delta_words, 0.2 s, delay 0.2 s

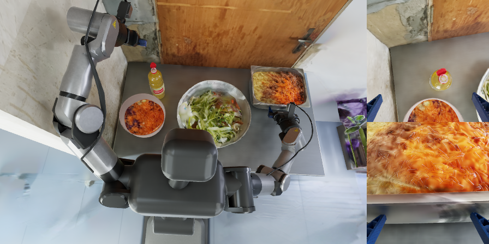R 600 1104 492, 5 53 85, 100 0 -6, 101. L -202 655 590, 13 82 56, 98 -1 -21, 101. Camera 1164, 1 94 34, 100 -1 0

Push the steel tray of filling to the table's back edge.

R right 1 up 5 away 27 tipaway 2 ccw 1
